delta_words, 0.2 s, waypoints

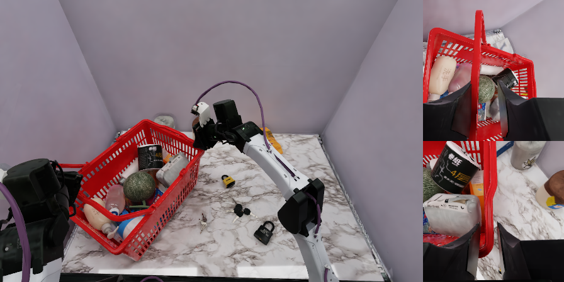R -51 574 556, -75 49 45, 52 1 86, 26. L -371 465 307, -58 39 72, 39 -65 66, 32. Camera 826, 1 72 70, 100 -1 0

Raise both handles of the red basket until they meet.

R right 1 up 3 away 2 tipaway 0 close 5 L tipaway 0 close 1
